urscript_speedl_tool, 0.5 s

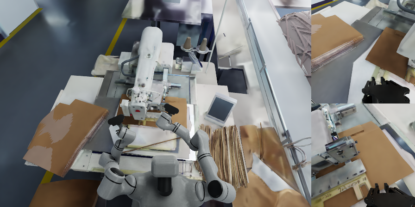R 119 1153 610, 18 91 38, 87 3 -49, 20. L -218 1128 560, -23 84 50, 89 -3 46, 21. Camera 1201, 1 82 57, 100 -1 0

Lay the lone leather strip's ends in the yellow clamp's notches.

speedl(in_tool([-0.027, 0.069, -0.012, -0.21, -0.10, 0.52]), a=5) # right
rq_move(169) # right
speedl(in_tool([-0.036, 0.000, 0.003, 0.33, -0.13, -0.59]), a=5) # left
rq_move(168) # left
